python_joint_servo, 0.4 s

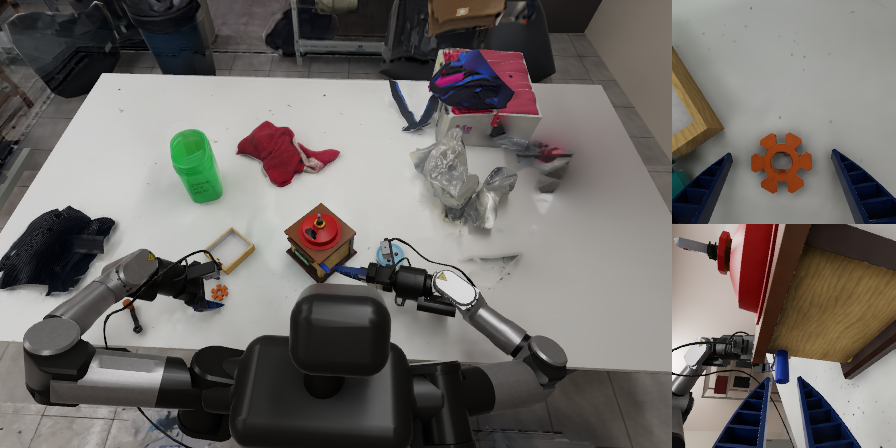R joints -25 -69 33 -120 34 -30 80, 340 -15 102, 24 96 -13, 19 -18 -96, 23. L joints -60 117 -76 -111 -39 -51 -8, 298 342 17, 18 -48 -86, -94 -35 0, 85. Camera -130 -32 1051, 55 3 -83, 5 -100 0
right.servo_j([-0.433, -1.198, 0.574, -2.086, 0.597, -0.527, 1.396])
right.gripper.move(0.023)
left.servo_j([-1.044, 2.048, -1.330, -1.929, -0.689, -0.882, -0.133])
left.gripper.move(0.085)

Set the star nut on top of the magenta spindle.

left.servo_j([-1.044, 2.047, -1.332, -1.930, -0.689, -0.880, -0.132])
left.gripper.move(0.044)
